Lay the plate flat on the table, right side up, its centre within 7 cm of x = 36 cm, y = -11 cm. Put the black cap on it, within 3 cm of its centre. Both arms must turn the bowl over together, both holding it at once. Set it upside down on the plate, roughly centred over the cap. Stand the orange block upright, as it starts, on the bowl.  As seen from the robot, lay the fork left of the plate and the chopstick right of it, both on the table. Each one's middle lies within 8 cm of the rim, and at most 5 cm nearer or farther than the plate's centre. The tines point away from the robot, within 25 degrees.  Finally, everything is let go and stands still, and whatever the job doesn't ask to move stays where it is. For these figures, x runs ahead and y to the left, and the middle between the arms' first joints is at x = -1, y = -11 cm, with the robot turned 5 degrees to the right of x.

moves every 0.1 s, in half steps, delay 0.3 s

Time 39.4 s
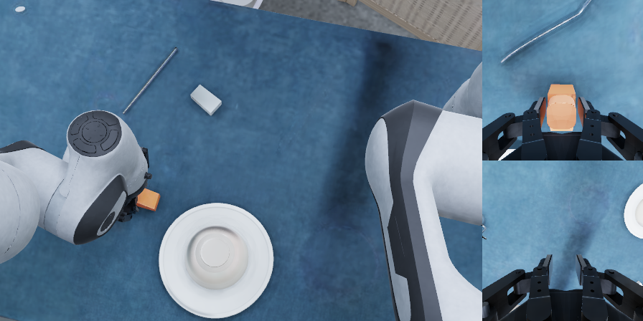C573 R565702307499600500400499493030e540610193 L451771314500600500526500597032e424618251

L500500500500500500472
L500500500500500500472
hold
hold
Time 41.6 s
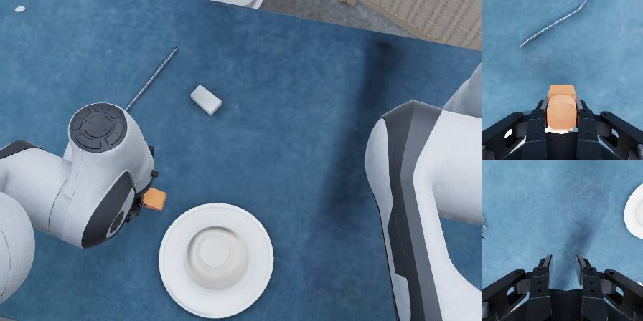C573 R565702307499600500400499493030e540610193 L459756308500600500526500597028e425612235

L562480455
L540484468
L533488474
L540488468
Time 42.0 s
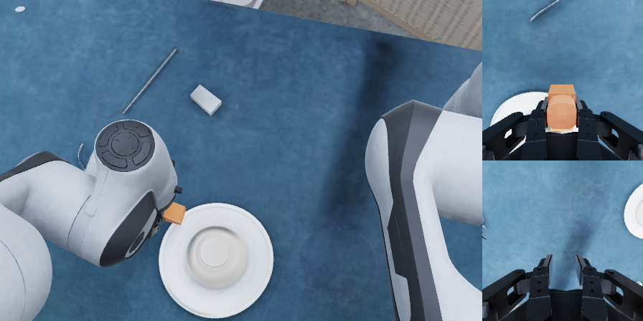C573 R565702307499600500400499493030e540610193 L469753301500600500526500597028e427611229

L560482456
L540484468
L529492475
L533496474
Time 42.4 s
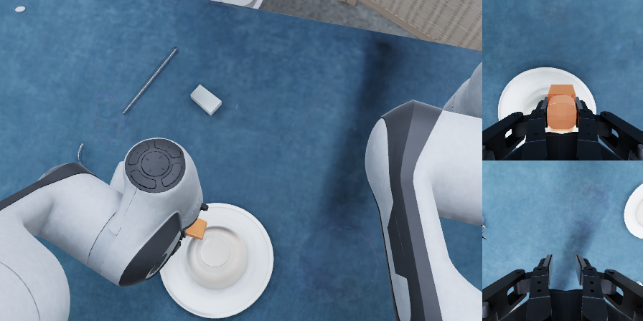C573 R565702307499600500400499493030e540610193 L478750294500600500526500597028e428610224

L544494468
L529492481
L509508494
L505522497
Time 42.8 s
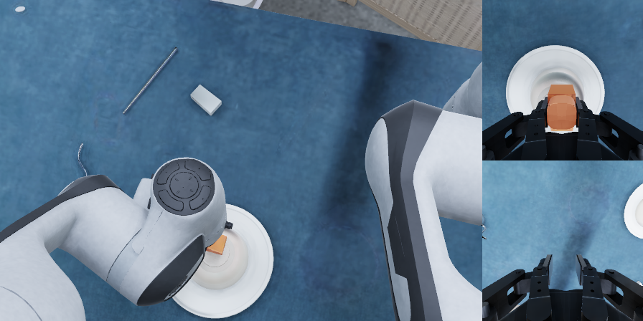C573 R565702307499600500400499493030e540610193 L486748288500600500526500597028e429610222

L507528496
L508520498
L504514501
L502514502
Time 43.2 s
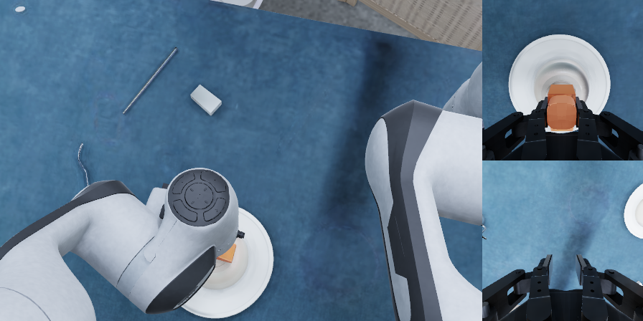C573 R565702307499600500400499493030e540610193 L487751287500600499526501597028e430610223

L500518502
L500514502
L500510502
L500506502
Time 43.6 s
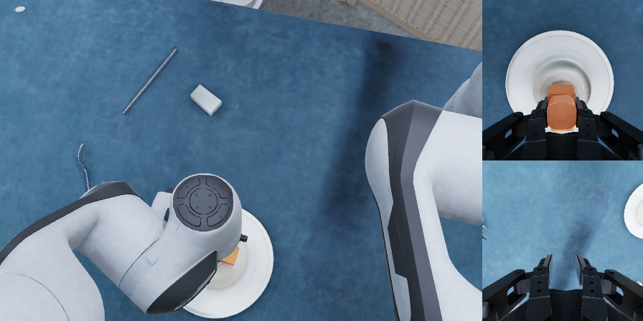C573 R565702307499600500400499493030e540610193 L488755287500600499526501597028e431611226

L500506502502500500520
L500504502502500500520
L500502500500500500520
L500502500500500500513
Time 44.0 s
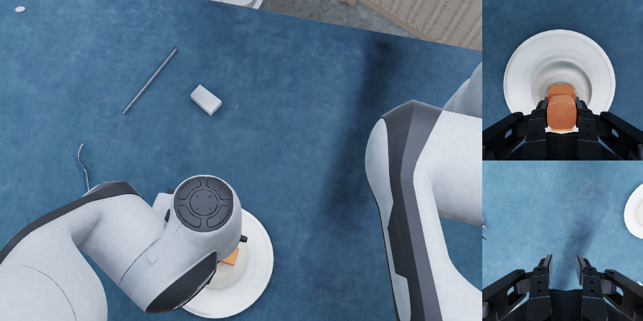C573 R565702307499600500400499493030e540610193 L488755287500600500526500597032e432611228

hold
hold
hold
hold
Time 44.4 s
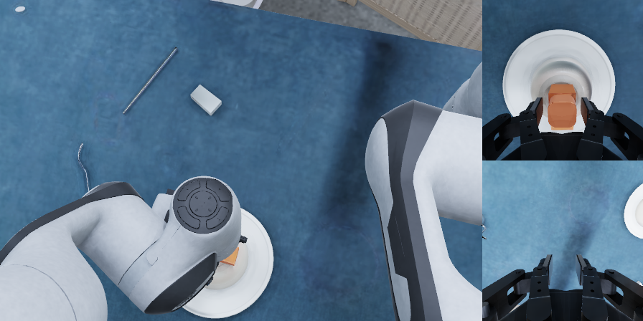C573 R565702307499600500400499493030e540610193 L488756287500600500526500597048e431610225

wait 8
L498452500
L497404503
L477404507500514502478
L459446509498524502478
L439498522496528499481
L434504527498532498490
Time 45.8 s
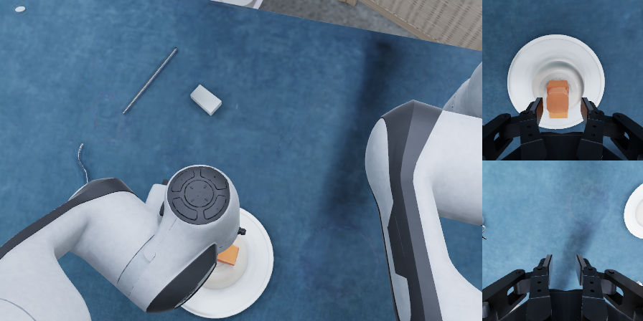C573 R565702307499600500400499493030e540610193 L487740288499600502530499595045e428609218

L464498512500518498500
L464498512500520500500
L453500519500530500500
L456500516500518498500
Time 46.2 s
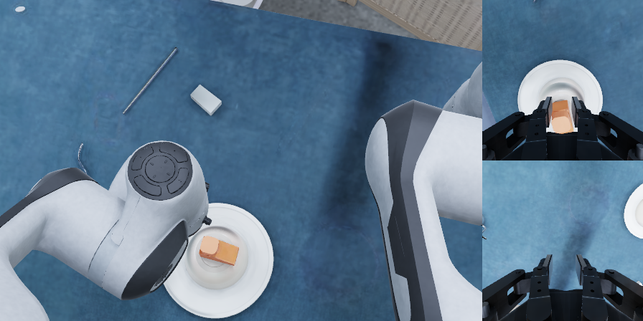C573 R565702307499600500400499493030e540610193 L474741293499600500549500587026e425609213

L456502516500518498500
L456504516500530500500
L460504515500518500500
L457508518500518500500
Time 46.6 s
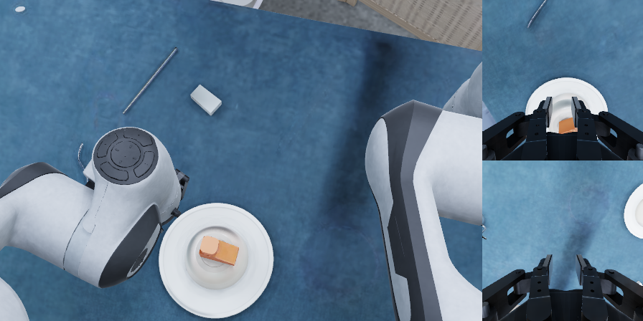C573 R565702307499600500400499493030e540610193 L465741297499600500564501577026e423608213

L457512518500530500500
L461510517500518498500
L457512518500518498500
L459516517500530500500
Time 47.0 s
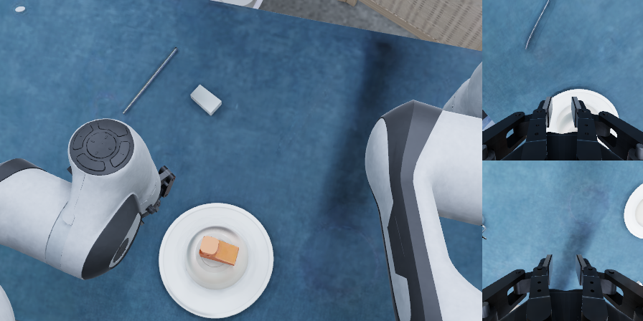C573 R565702307499600500400499493030e540610193 L457742301499600500575501566026e423608215

L453516519500524500500
L450520522500522500500
L455520520502528500500
L453520521500522498500
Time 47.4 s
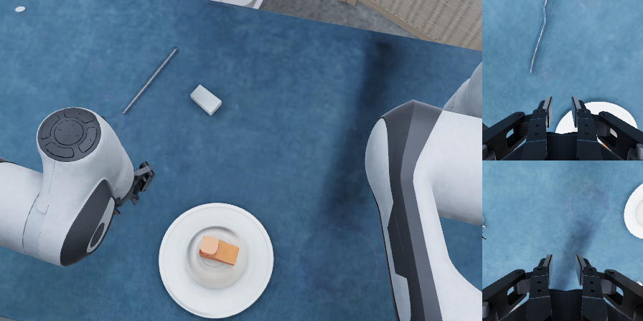C573 R565702307499600500400499493030e540610193 L446746306499600500586501551026e421609220

L459518517500518498500
L473512516500518500500
L474510514500516500500
L476510510500512500500
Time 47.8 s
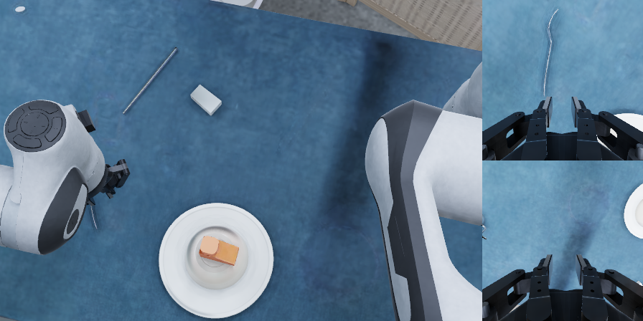C573 R565702307499600500400499493030e540610193 L437750310500600500593500536026e420609225

L481508508500510500500
L487506507500508500500
L493504506
L493502506500506498500
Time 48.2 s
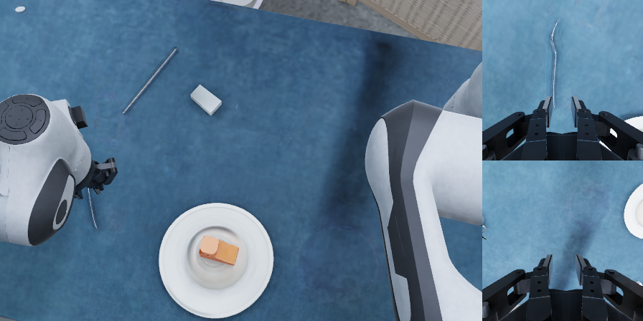C573 R565702307499600500400499493030e540610193 L432752311499600500596501528026e420610228

L492504502500508500500
L489504505500506500500
L489504507500506500500
L493502504
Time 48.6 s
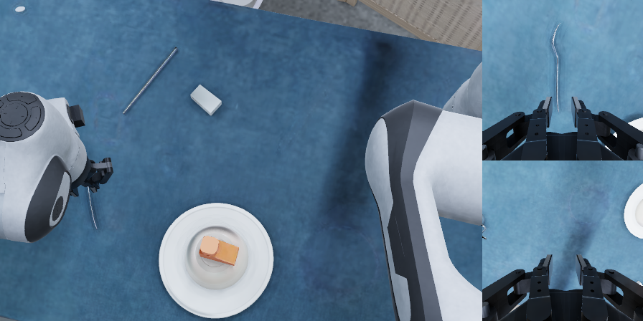C573 R565702307499600500400499493030e540610193 L430753313499600500597501523026e420610230

hold
hold
hold
hold
